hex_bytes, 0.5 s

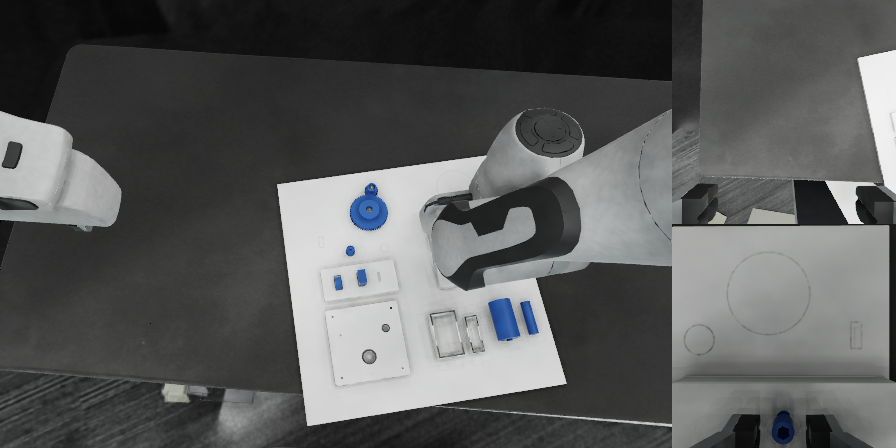R 224 764 286, 0 100 0, 99 0 15, 26. L -298 482 188, -1 100 1, 100 1 -6, 78. Camera 807, 0 94 35, 100 0 0

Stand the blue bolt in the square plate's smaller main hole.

7F87FB84F800800800A8F800800800800800800000
